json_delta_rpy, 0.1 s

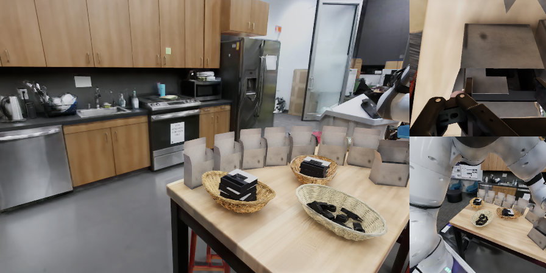R 449 -600 112, 27 -43 -86, 85 53 -1, 72. Camera 77 516 423, 84 -45 -31, -47 -88 1

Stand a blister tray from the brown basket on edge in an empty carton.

{"arm": {"position": {"x": 0.0, "y": 0.4, "z": -0.1}, "grip": 0.71}}
